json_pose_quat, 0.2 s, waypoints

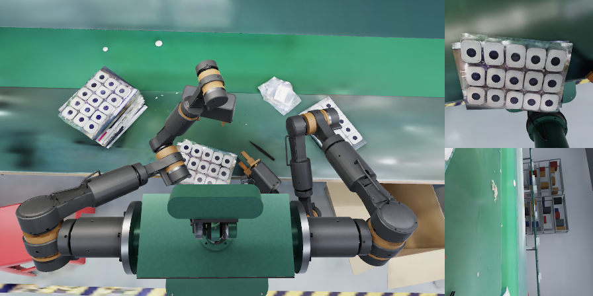R 267 -90 96, 79 61 -10, 15 -4 99, 72. L 357 19 228, 0 -1 -100, -22 -97 1, 72. Camera -45 -5 1122, 33 -1 -94, 0 -100 1
{"right": {"position": [0.267, -0.090, 0.096], "rotation": [0.257, 0.366, 0.644, 0.621], "gripper": 0.072}, "left": {"position": [0.357, 0.019, 0.228], "rotation": [0.003, 0.994, -0.112, 0.000], "gripper": 0.072}}

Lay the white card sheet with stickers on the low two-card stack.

{"right": {"position": [0.197, -0.070, 0.036], "rotation": [0.203, 0.245, 0.680, 0.660]}, "left": {"rotation": [0.003, 0.994, -0.112, -0.001]}}
